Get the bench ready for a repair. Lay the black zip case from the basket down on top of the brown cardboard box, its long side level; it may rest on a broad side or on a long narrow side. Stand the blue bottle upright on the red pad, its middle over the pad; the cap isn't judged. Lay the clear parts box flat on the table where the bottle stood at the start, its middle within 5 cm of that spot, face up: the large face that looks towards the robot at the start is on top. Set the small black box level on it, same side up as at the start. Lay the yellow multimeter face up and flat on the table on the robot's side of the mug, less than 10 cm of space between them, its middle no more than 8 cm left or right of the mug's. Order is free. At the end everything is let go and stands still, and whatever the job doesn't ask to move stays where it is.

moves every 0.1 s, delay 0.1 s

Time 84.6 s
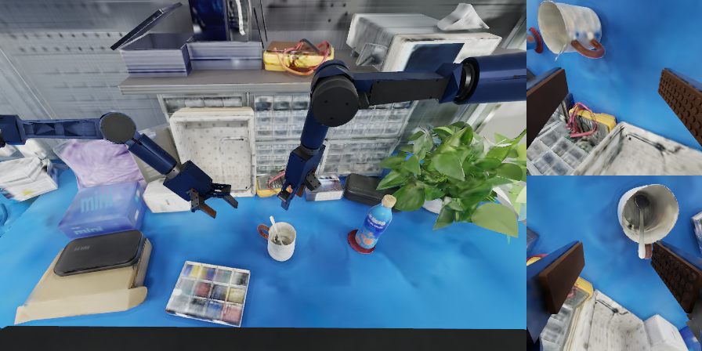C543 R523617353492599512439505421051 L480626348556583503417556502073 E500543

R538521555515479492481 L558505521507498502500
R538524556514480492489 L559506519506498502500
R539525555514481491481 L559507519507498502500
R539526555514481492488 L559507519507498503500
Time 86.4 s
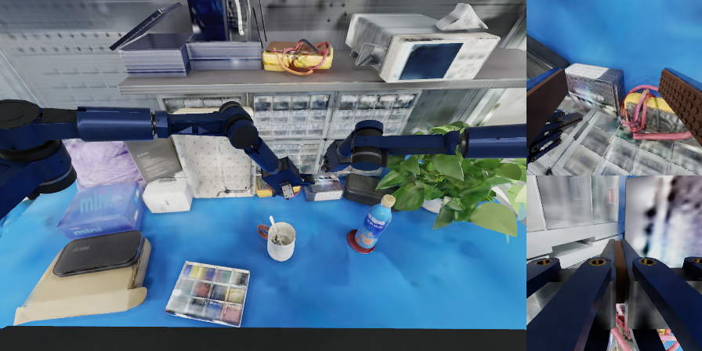C543 R559639408496584554507554416000 L531632367549584525413549506073 E500543

R495517518
R496517514
R496516510
R498515504
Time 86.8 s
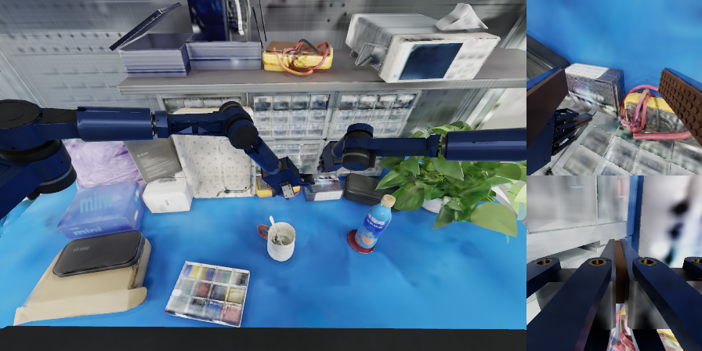C543 R557646414496584554507555416000 L530632367549584525413549506073 E500543

R499514498
R500508492498500500500
R501504488497500500500
R501501483497500500500
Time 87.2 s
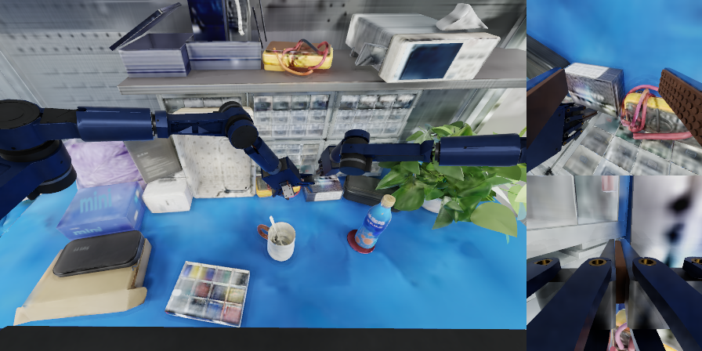C543 R557649412495585553507553416000 L530632367549584525413549506073 E500543

R500500480496500500500
R500501474495500500500
R500500469495500499500
R500499468495500499500
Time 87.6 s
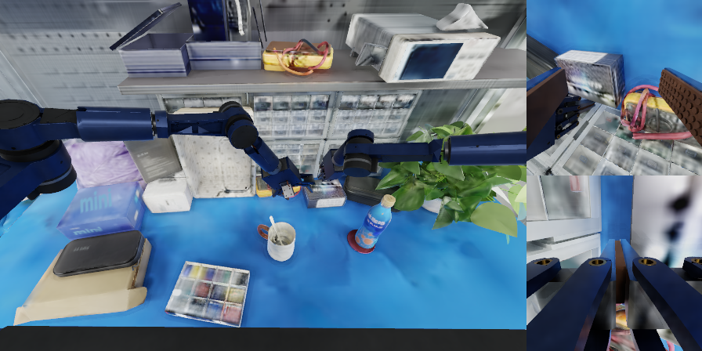C543 R557649401496588547507547412000 L530632367549584525413549506073 E500543

R500499469494500500500
R500500477496500500500
R500500485498500500500
R500494494 L501501501
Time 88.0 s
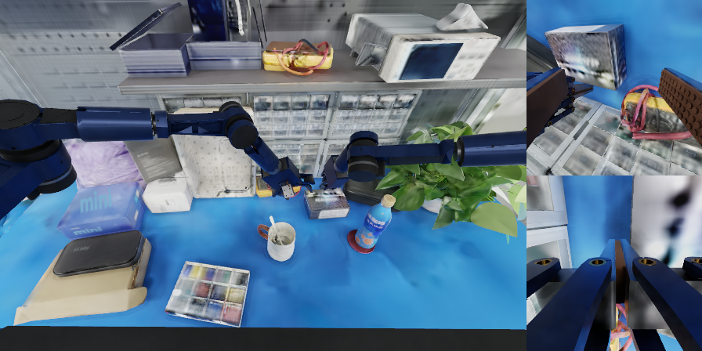C543 R556649391496591541508542409000 L530632367549584525413549506073 E500543

R500489500 L501501501
R500485501498503502514 L502502501
R502482500497505505506 L504503502
R504485494495510509509 L506504502
